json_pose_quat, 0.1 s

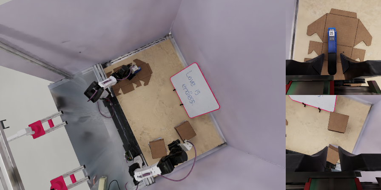R 339 -283 333, 61 17 -77, 26 -97 0, 39. L 300 389 35, 70 8 -71, 11 -99 0, 61. Camera 236 43 1490, 4 8 -100, 89 -45 0
{"right": {"position": [0.339, -0.283, 0.333], "rotation": [0.045, -0.933, -0.124, -0.336], "gripper": 0.039}, "left": {"position": [0.300, 0.389, 0.035], "rotation": [0.020, -0.922, -0.052, -0.383], "gripper": 0.061}}

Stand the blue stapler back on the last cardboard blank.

{"right": {"rotation": [0.045, -0.932, -0.124, -0.336], "gripper": 0.040}, "left": {"position": [0.289, 0.388, 0.058], "rotation": [0.020, -0.922, -0.052, -0.384], "gripper": 0.062}}
